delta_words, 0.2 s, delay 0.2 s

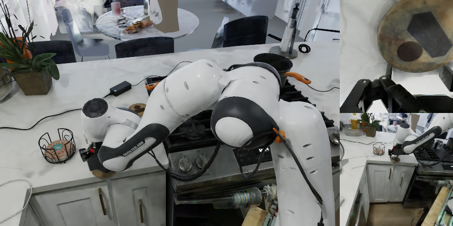R -259 759 693, -16 94 32, -89 0 -45, 66. Camera 767, 0 62 79, 100 -1 0

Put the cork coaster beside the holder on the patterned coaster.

R right 14 near 11 tipnear 1 close 1
